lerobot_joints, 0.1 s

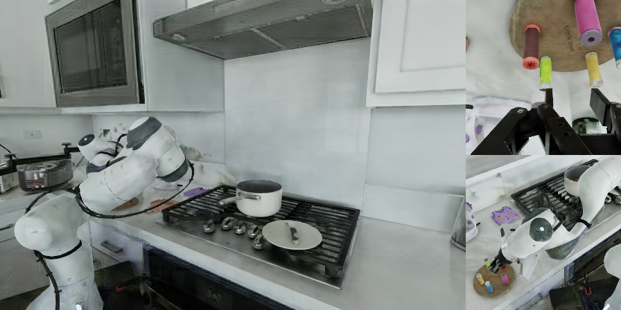R joints -34 61 108 -148 -101 122 74, 500 -209 113, 53 -37 -76, 56 83 -1, 42. Camera -811 -56 465, 82 -54 -17, -55 -84 -1
{"j1.pos": -33.8, "j2.pos": 61.1, "j3.pos": 107.6, "j4.pos": -147.8, "j5.pos": -100.8, "j6.pos": 121.7, "j7.pos": 74.0, "grip.pos": 49}

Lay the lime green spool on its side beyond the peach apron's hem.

{"j1.pos": -36.9, "j2.pos": 65.7, "j3.pos": 105.0, "j4.pos": -147.2, "j5.pos": -99.5, "j6.pos": 126.6, "j7.pos": 60.3, "grip.pos": 48}
